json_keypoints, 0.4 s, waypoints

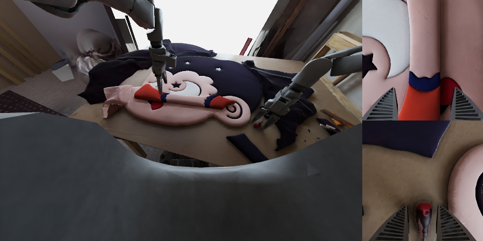R 134 -447 23, -16 20 -97, 79 61 -1, 55. L 375 148 124, 0 1 -100, -98 19 0, 108. Base. Head 0 54. Camera -227 27 557, 60 0 -80, 0 -100 0
{"right": {"points": [153.0, -470.5, 139.0, 104.2, -470.1, 23.1, 163.4, -424.0, 22.6]}, "left": {"points": [374.6, 146.2, 244.2, 311.9, 159.7, 124.3, 437.5, 135.6, 124.2]}, "base": [0.0, 0.0, 0.000], "head": [-0.001, 0.939]}

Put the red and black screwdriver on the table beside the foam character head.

{"right": {"points": [153.9, -469.5, 139.5, 106.2, -468.1, 23.4, 164.7, -423.6, 23.2]}, "left": {"points": [374.5, 146.8, 244.0, 311.6, 160.1, 124.1, 437.5, 135.3, 124.0]}, "base": [-0.2, -0.3, -0.001]}
